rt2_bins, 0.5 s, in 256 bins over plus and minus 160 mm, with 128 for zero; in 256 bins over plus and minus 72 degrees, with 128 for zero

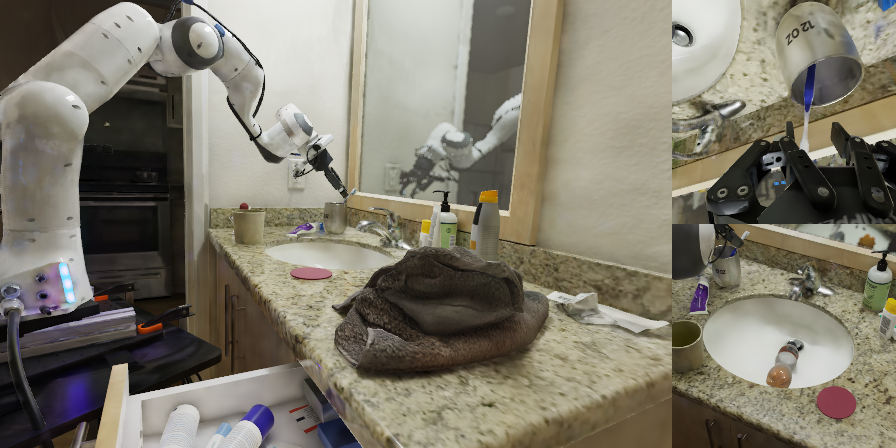R 836 -80 150, 49 -40 -78, 77 61 16, 46. Camera -217 -819 216, 80 58 -14, 59 -80 4

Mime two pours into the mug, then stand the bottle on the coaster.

0 128 128 129 128 128 128 122
